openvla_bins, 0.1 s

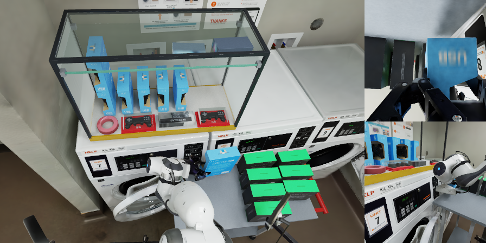R 131 248 1210, 83 14 54, -25 -77 59, 54. Camera 1028, 7 -58 -81

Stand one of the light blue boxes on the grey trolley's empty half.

130 130 132 128 131 129 42
